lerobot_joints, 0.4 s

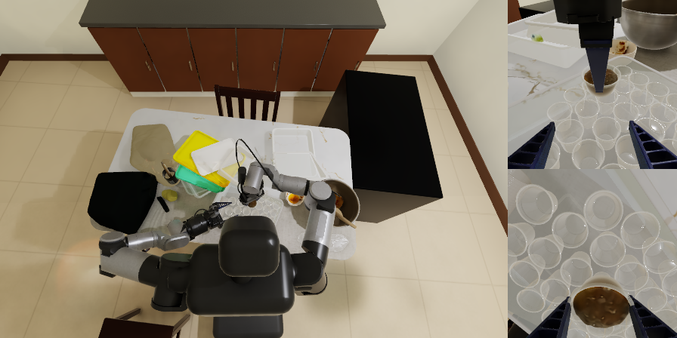R joints -85 -40 70 -96 -88 85 -43, 336 -40 119, -3 8 -100, 46 -88 -8, 52. L joints -29 76 -74 -125 -107 19 -62, 296 51 132, 46 -86 -24, -88 -47 0, 69. Camera 5 -23 1271, 41 -3 -91, -2 -100 2
{"right_j1.pos": -85.4, "right_j2.pos": -39.7, "right_j3.pos": 70.2, "right_j4.pos": -95.7, "right_j5.pos": -87.6, "right_j6.pos": 84.9, "right_j7.pos": -42.5, "right_grip.pos": 50, "left_j1.pos": -29.4, "left_j2.pos": 76.1, "left_j3.pos": -73.6, "left_j4.pos": -124.7, "left_j5.pos": -107.5, "left_j6.pos": 18.7, "left_j7.pos": -62.2, "left_grip.pos": 67}

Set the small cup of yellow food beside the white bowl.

{"right_j1.pos": -76.8, "right_j2.pos": -57.4, "right_j3.pos": 67.3, "right_j4.pos": -113.7, "right_j5.pos": -87.0, "right_j6.pos": 83.3, "right_j7.pos": -40.6, "right_grip.pos": 48, "left_j1.pos": -30.5, "left_j2.pos": 91.8, "left_j3.pos": -85.0, "left_j4.pos": -126.7, "left_j5.pos": -125.7, "left_j6.pos": 33.9, "left_j7.pos": -78.7, "left_grip.pos": 67}
